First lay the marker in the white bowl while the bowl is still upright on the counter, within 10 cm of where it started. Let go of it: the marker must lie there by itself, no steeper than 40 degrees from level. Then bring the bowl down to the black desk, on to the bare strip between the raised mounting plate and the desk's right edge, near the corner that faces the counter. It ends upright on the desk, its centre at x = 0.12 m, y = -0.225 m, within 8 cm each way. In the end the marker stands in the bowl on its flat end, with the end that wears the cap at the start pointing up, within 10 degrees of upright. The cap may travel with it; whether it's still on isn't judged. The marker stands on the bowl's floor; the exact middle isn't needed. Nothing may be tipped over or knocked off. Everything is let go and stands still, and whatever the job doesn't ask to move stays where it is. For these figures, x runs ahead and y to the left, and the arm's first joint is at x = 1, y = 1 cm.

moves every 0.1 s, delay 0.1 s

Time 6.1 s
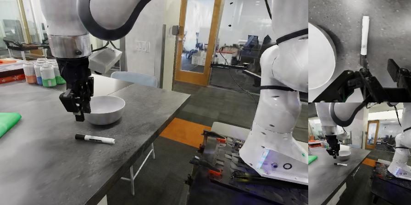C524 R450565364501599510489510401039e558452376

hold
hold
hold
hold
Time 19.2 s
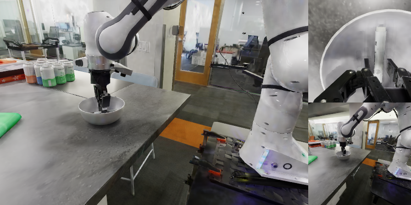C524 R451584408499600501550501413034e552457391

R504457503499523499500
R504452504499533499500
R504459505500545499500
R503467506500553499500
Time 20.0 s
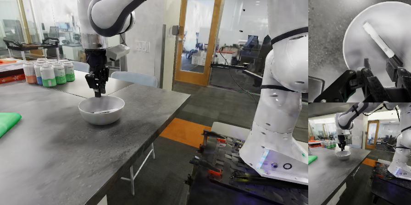C524 R448567413502600505472505404035e555455388

R495500510502561496500
R494501510502561496500
R493501510502561495500
R493501509500561495500
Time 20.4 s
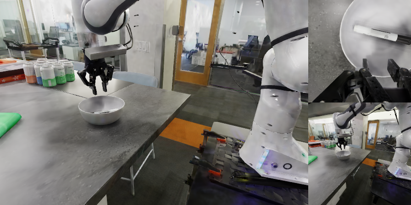C524 R447566417507600506421509439039e551457387

R492500508498561494500
R491500508497561494500
R490500508496561494500
R490501508495561494500
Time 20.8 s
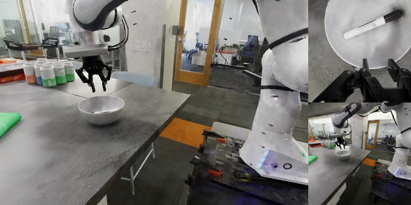C524 R445566421513599501401513497039e546461388

R490501507495561494500
R490501507494560494500
R490500505494555495500
R491499504494551496500
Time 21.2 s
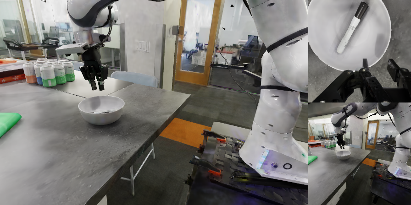C524 R442567425515598491418518554039e541467390

R493499501495539496500
R496498499495530497500
R497498497495518498500
R499498495495510499500
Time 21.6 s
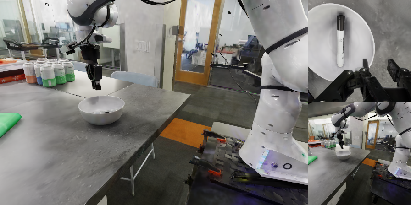C524 R440567427512598484447520583039e538469392

R500498494495505499500
R501498494495502500500
R501498494495502500500
R501498494495501500500
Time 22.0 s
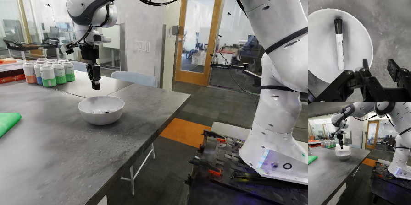C524 R440567427512598483450521584039e538470392

R501498496496501500500
R501499498
hold
hold
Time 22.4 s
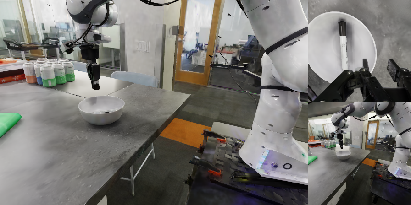C524 R440566426512597480452523584039e538470392

hold
hold
hold
hold
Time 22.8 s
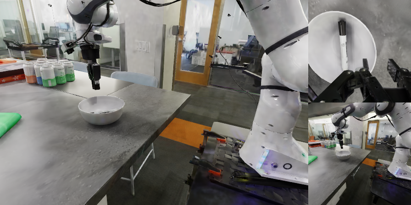C524 R440566426512597480452524584039e538470392

hold
hold
R500510498
R501518497
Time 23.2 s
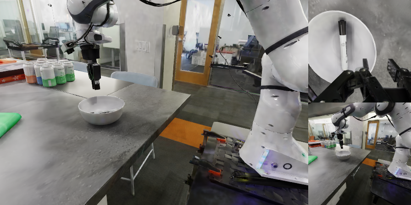C524 R440567426512597480451524584039e538470392

R501523496500499500500
R501520497
R500519498
R499516498
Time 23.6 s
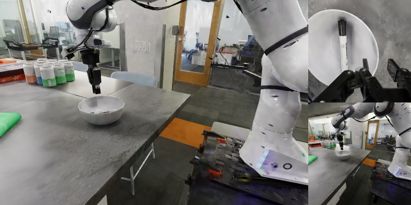C524 R441571425514597479451525583039e536472392

R499514499
R500514498
R500513498
R501513498
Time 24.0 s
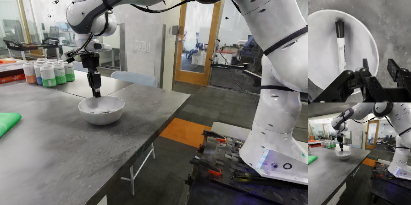C524 R441575424514597479450526583039e535473392

R501513498
R501511499
R500508499
R500505499
